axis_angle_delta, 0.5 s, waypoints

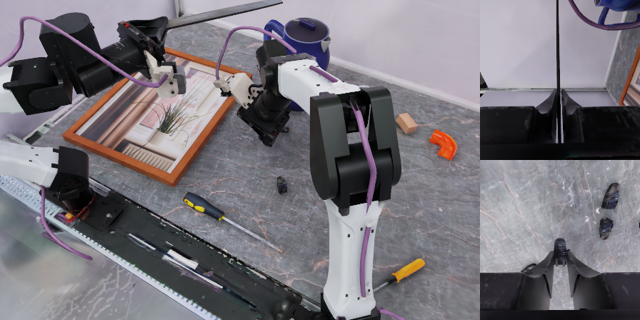R 330 7 71, 14 37 -92, 99 -5 13, 19. L 261 200 339, 95 -30 1, 1 -1 -100, 5. Camera -205 -227 716, 54 31 -78, 50 -87 0

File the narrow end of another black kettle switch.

right position: -3.8 -0.5 -1.3; rotation: -0.32 0.88 0.35 9.3; gripper: 0.0
left gripper: 0.0
